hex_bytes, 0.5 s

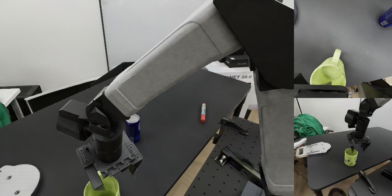R -72 434 278, -12 95 28, 82 -6 57, 74. Camera 540, 0 55 83, 100 0 0

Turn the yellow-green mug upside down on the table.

98C7788487E450C9BA003
